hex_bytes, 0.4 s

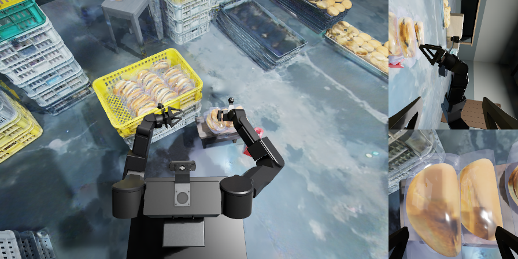R 190 1113 671, -28 86 42, 96 25 13, 99. L -82 964 594, 94 13 33, 10 -99 10, 68. Camera 1445, 0 89 46, 100 0 0

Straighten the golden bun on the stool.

7E27A78247FC7FA806000800800800800800800513
